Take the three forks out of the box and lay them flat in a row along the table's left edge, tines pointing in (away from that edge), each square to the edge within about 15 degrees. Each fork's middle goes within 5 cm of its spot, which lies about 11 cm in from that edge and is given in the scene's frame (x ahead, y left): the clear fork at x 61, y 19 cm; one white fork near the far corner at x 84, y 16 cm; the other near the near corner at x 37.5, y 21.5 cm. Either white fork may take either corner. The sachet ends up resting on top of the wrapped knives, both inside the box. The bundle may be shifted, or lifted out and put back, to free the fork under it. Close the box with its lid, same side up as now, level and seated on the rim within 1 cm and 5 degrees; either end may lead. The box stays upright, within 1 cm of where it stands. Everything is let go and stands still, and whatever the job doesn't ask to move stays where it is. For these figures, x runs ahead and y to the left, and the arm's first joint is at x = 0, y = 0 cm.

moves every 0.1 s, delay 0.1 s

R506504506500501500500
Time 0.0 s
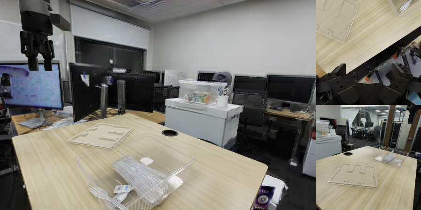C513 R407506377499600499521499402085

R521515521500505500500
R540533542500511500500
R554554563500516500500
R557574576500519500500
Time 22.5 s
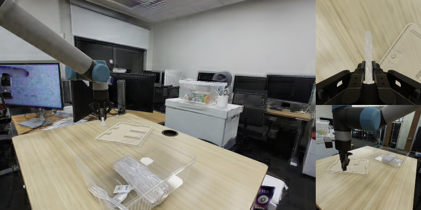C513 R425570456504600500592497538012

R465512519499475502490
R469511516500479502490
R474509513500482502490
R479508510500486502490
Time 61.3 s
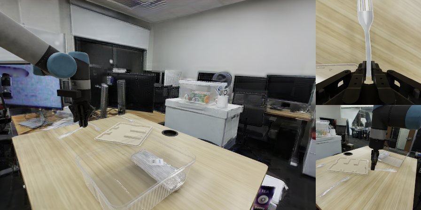C513 R414566418500600500401500517009

R406519525499452500491
R413518516499457500491
R422516509500461500491
R433514503499467501491
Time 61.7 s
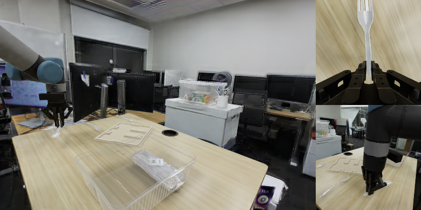C513 R382572427500600500409500460009

R445511500500472500491
R460509498499480500491
R475506498500488500491
R489504498499495500491
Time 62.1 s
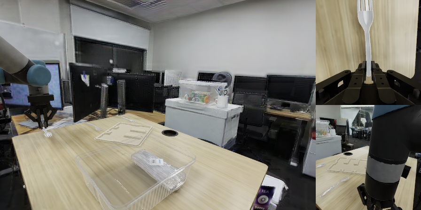C513 R363575428500600500426500432009

R497503499
R500502499
hold
hold
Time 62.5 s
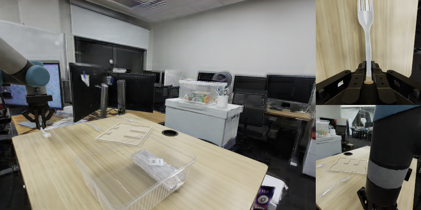C513 R361575427500600500428500430009

hold
R500507499
R500519499
R500523499
R500516499
R500505499
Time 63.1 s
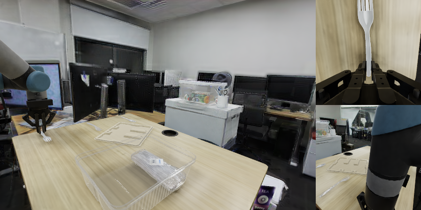C513 R361581427500600500428500430009

hold
hold
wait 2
R500500500500500500540
R500500500500500500540
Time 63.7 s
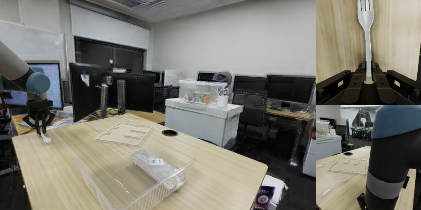C513 R361581427500600500428500430009

R500496500500500500540
R500492500500500500540
R503481501500500500537
R505472502501500500524
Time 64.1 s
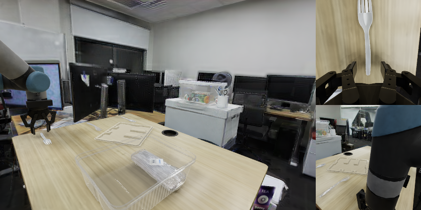C513 R361580427500600499428500430053

R517462503501492500511
R526459504501484500500
R522471504500486500500
R510486503501494500500
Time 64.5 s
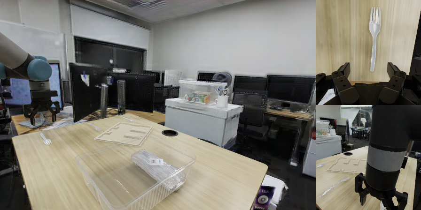C513 R366570427500600499435500424070

R501498501
R501498501
R501498501
R501498501
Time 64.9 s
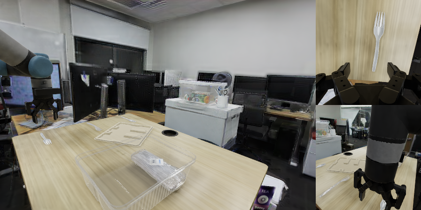C513 R368567427500600500439500421070

R501498501
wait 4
R504499502
R516498508500498500500
R534496516500495500500
R553495523499492500500
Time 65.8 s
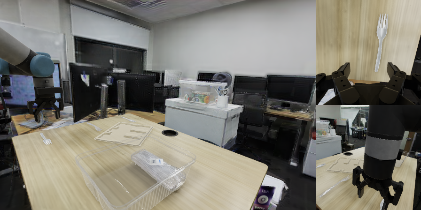C513 R372566429500600500440500420070

R570494525499490500500
R584495525499488500500
R596496521500487500500
R604497516500487500500
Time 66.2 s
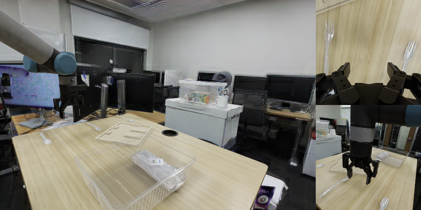C513 R397563438500600500451500413070

R608498508500487500500
R607499500499487501500
R602502493499487501500
R592503488499488501500
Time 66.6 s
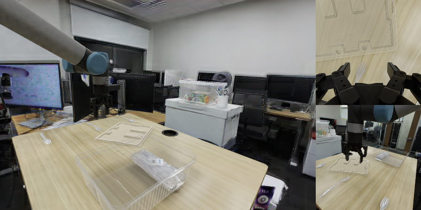C513 R436561441500600500465500406070

R577504486500490500500
R559504486500493500500
R537504490500496500500
R516503495
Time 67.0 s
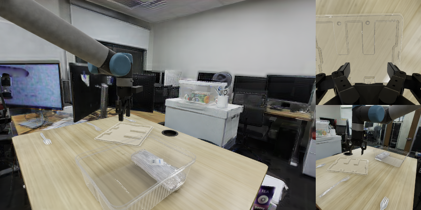C513 R462562436501600501476501403070

R503503499
R499503500
R499503500
R499502500
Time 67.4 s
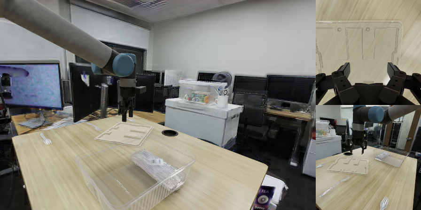C513 R465562435500600501477501403070

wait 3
R500522501
R500560501
R499576500
R498551499
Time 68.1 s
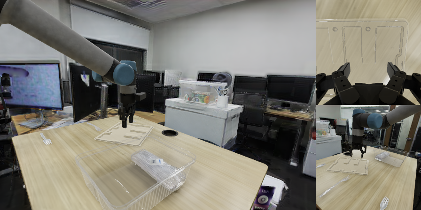C513 R465574435500600500477500403070

R499516499
hold
hold
hold
R499500500500500500460
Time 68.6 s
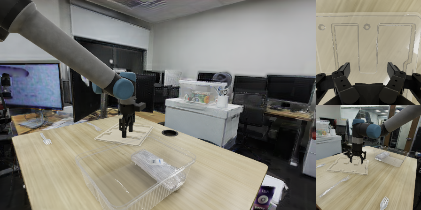C513 R465582435500600500477500403070

R500499500500500500460
R500499500500500500460
R500499500500500500460
R500499501500500500462
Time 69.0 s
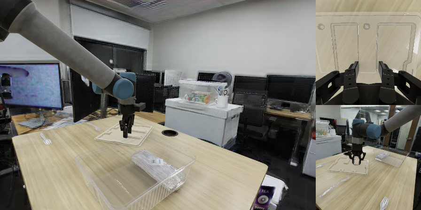C513 R465583435500600500477500403035

R500499500500500500468
R500499500500500500468
R500499500500500500468
R500494501
R501489500
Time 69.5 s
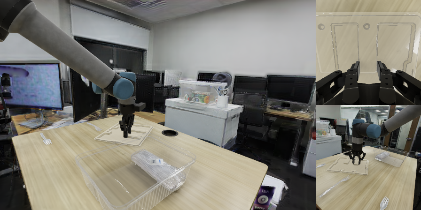C513 R465582435500600500477500403032

R501476501
R501466501
R502455494
R504451487
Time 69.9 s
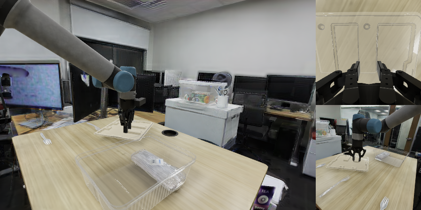C513 R465574435499600500477500403032

R507449473500508500490
R510449465500516499490
R507466473500514499490
R504484488500506499490
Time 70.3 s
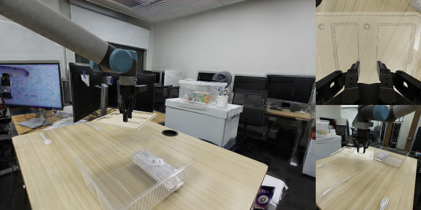C513 R466557426500600500467500406032

hold
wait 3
R506500491500502500490
R519499466500505500490
R534498431500511500490
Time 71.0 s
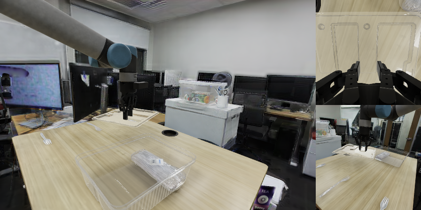C513 R467555424500600500464500407032

R543497398500515500490
R541498376501518500490
R532499366501519500490
R519501369500520500490
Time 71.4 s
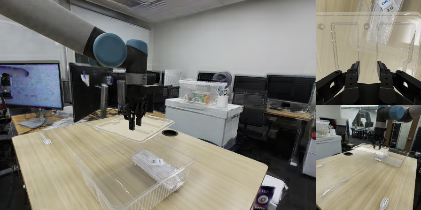C513 R482555386500600500447500415032

R507501384500518500490
R499502408500514500490
R496501441500509499490
R498501474500504499490
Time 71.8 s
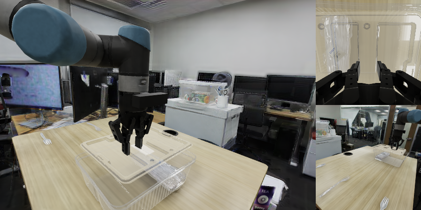C513 R485555350499600500431500427032

R499500493
hold
hold
hold
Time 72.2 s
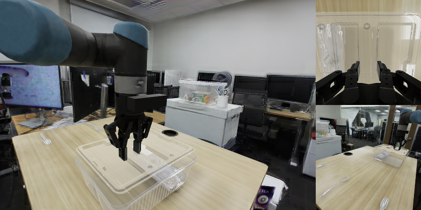C513 R484555343500600500429500430032

hold
R499506500
R499515500
R499519500
R500513500
R500506500
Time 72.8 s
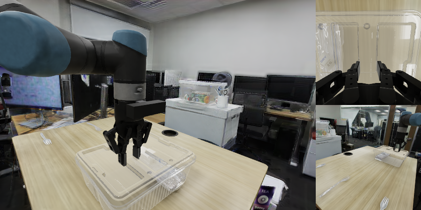C513 R484559343501600500429500430032

R500502500
hold
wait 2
R500501500500500501540
R500500500500500501540
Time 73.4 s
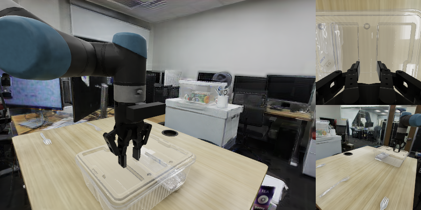C513 R484560343500600500429500430032

R500500500500500500540
R501500500500500500540
R500495500500500500532
R500491500500500500519
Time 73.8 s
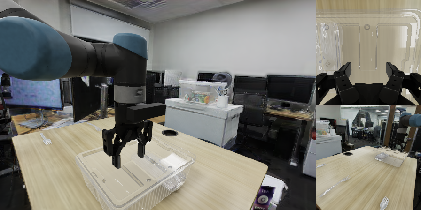C513 R484560343500600500429500430066

R500480500500500500506
R501472500
R501458500
R500450500
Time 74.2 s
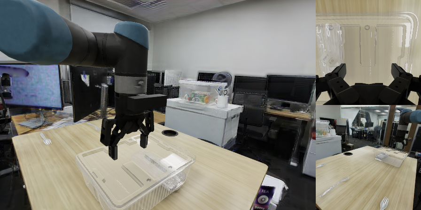C513 R484553343499600500429499430085

R501443500
R500443500
R501463500
R500483500
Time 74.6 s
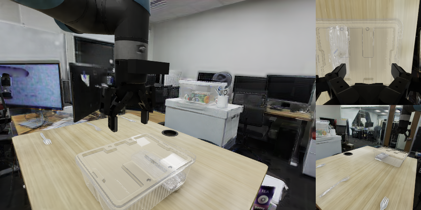C513 R484535343499600500429499430085

R500498500
hold
hold
hold
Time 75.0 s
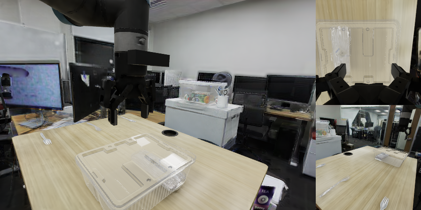C513 R484533343499600500429500430085

hold
hold
hold
hold
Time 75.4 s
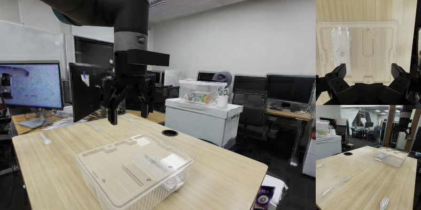C513 R484533343500600500429500430085

hold
hold
hold
hold
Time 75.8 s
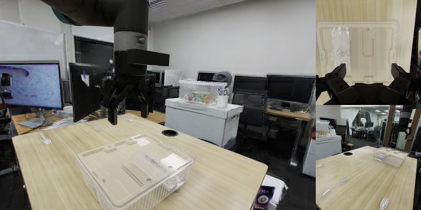C513 R484533343500600500429500430085

done
